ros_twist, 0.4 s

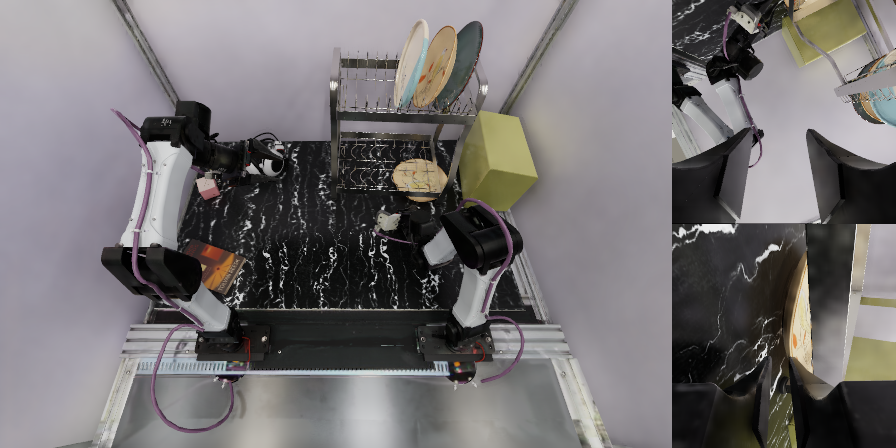R 416 -237 38, 92 12 -38, 40 -15 91, 15. L 331 165 343, 26 -69 -67, 90 -9 43, 47. Camera -119 10 853, 51 1 -86, 0 -100 -1

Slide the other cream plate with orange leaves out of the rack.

right_twist: {linear: {x: 0.026, y: -0.008, z: -0.011}, angular: {x: 0.01, y: 0.00, z: 0.00}}
right_gripper: {position: 0.015}
left_twist: {linear: {x: 0.000, y: 0.000, z: 0.000}, angular: {x: 0.00, y: 0.00, z: 0.00}}
left_gripper: {position: 0.046}
